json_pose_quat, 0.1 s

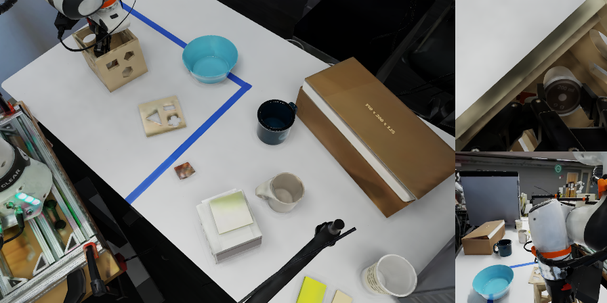R 368 272 71, -20 17 -96, 64 77 0, 42. Camera 219 -544 842, 28 36 -89, 79 -61 0
{"arm": {"position": [0.368, 0.272, 0.071], "rotation": [0.125, -0.335, -0.933, -0.046], "gripper": 0.042}}

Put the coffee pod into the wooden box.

{"arm": {"position": [0.372, 0.274, 0.060], "rotation": [0.125, -0.340, -0.931, -0.045], "gripper": 0.007}}
